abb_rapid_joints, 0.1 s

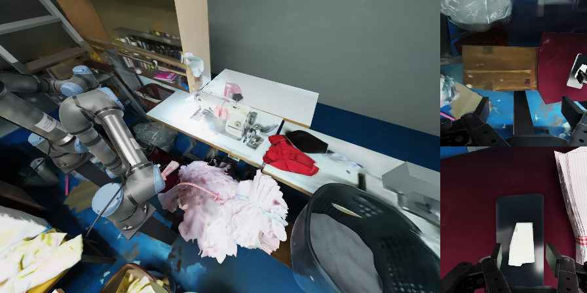R joints -19 -151 -127 10 78 79, 316 47 -218, 20 -4 -98, -17 -98 0, 57. L joints -59 -78 -139 -54 90 25, 345 347 141, 0 0 -100, 9 -100 0, 87. Camera 66 -757 855, 52 34 -79, 56 -83 1
T_ROB_R: MoveAbsJ [-19.4,-151.3,-127.0,10.4,78.3,79.4], vmax, fine, tool0;
T_ROB_R: g_MoveTo 56.8;
T_ROB_L: MoveAbsJ [-58.7,-77.7,-138.6,-53.6,90.2,25.3], vmax, fine, tool0;
T_ROB_L: g_MoveTo 87.4;

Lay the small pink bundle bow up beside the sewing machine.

T_ROB_R: MoveAbsJ [-19.3,-144.8,-129.7,6.7,78.3,79.5], vmax, fine, tool0;
T_ROB_R: g_MoveTo 66.5;
T_ROB_L: g_MoveTo 87.6;
